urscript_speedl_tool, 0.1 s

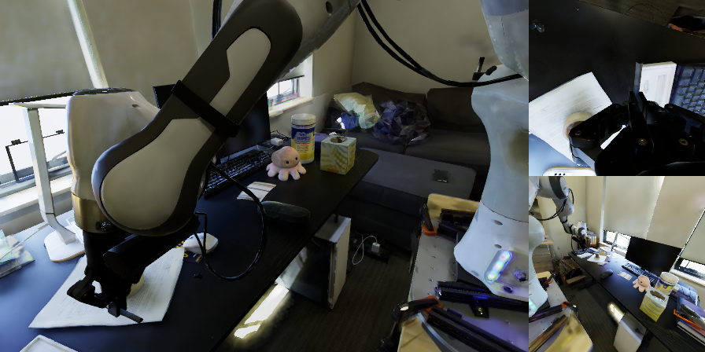R -264 373 305, -20 98 -9, -40 -16 -90, 7. Camera 499, -2 44 90, 100 5 0

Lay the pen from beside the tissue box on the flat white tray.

speedl(in_tool([-0.074, 0.132, 0.096, -0.03, -0.03, -0.10]), a=5)
rq_move(255)
